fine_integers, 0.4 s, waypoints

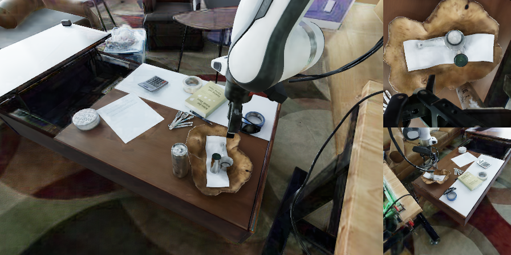R 453 114 232, -5 9 -99, -45 89 10, 88. Camera 329 501 674, 37 -54 -76, -81 -59 2
45258,11444,23195,7188,-30285,-1585,8768

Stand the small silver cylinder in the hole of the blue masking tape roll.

46163,13690,13948,7387,-30317,-1478,8769
